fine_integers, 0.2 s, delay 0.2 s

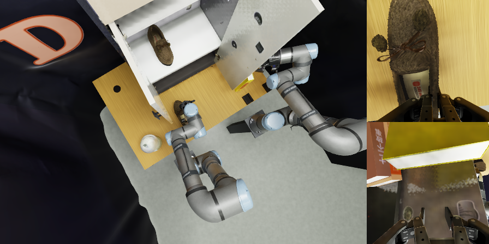R 389 -285 356, 45 78 -43, -87 50 0, 42. L 282 134 85, -9 2 -100, -13 -99 -1, 10. Camera 204 233 1288, 7 -4 -100, -50 -87 0
38863,-28550,35570,-10359,18017,6606,4237,28183,13372,8477,-31212,1981,1373,1049

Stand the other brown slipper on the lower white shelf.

38859,-28539,35570,-10359,18017,6606,4166,28307,13408,9186,-31220,1984,1293,6
